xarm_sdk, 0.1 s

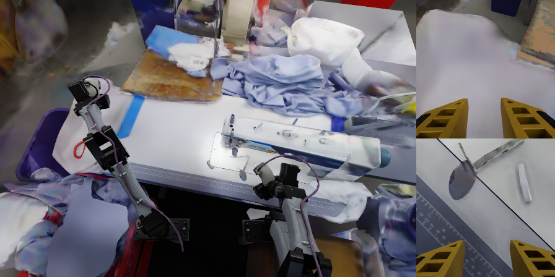R 180 -187 123, 42 27 -87, 58 -82 2, 40. L 569 553 159, 72 13 -68, 19 -98 0, 28. Camera -84 41 1045, 46 0 -89, 2 -100 1
right.set_servo_cartesian([179.7, -187.3, 122.8, 178.5, -29.7, 36.0])
right.set_gripper_position(370)
left.set_servo_cartesian([569.2, 552.8, 158.5, 179.7, -47.0, 10.9])
left.set_gripper_position(258)

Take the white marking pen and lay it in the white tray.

right.set_servo_cartesian([187.3, -186.5, 134.3, 177.7, -32.1, 35.3])
right.set_gripper_position(369)
left.set_servo_cartesian([569.1, 552.9, 158.5, 179.7, -47.1, 10.9])
left.set_gripper_position(269)
